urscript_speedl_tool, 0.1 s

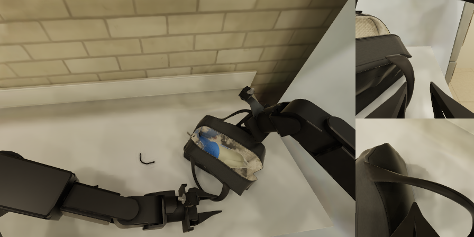R 195 410 297, -38 82 43, 75 0 67, 0. L 102 478 90, 98 15 12, 12 1 -99, 32. Base. Camera 569, 0 78 63, 100 0 0

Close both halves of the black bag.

speedl(in_tool([-0.025, -0.002, 0.023, -0.01, -0.04, 0.05]), a=5) # right
rq_move(255) # right
speedl(in_tool([-0.007, 0.019, -0.001, -0.04, 0.00, -0.03]), a=5) # left
rq_move(174) # left
set_base([0.000, 0.000, 0.00])
